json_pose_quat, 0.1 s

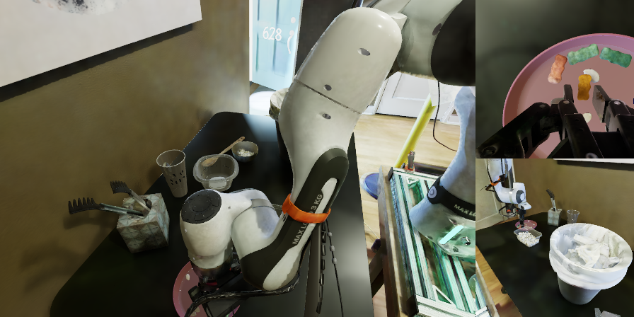R 511 356 18, -1 0 -100, 55 84 0, 28. Camera 352 564 655, 32 -72 -61, -93 -38 -3
{"arm": {"position": [0.511, 0.356, 0.018], "rotation": [0.004, -0.287, -0.958, 0.000], "gripper": 0.028}}

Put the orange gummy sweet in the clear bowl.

{"arm": {"position": [0.512, 0.356, 0.019], "rotation": [0.003, -0.288, -0.958, -0.001], "gripper": 0.027}}
